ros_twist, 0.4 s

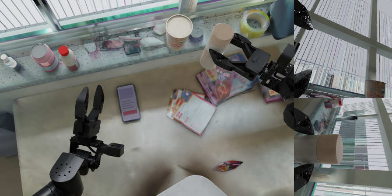R 535 -301 313, 78 61 -13, 61 -79 -1, 63. L 494 111 294, 82 -38 44, 33 -32 -89, 87. Camera 190 12 1021, 29 -7 -95, -23 -97 0

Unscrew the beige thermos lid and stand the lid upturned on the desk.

right_twist: {linear: {x: -0.061, y: 0.123, z: -0.028}, angular: {x: 0.00, y: -0.02, z: 0.36}}
right_gripper: {position: 0.050}
left_twist: {linear: {x: -0.036, y: -0.030, z: -0.010}, angular: {x: 0.54, y: -0.45, z: -0.11}}
left_gripper: {position: 0.086}
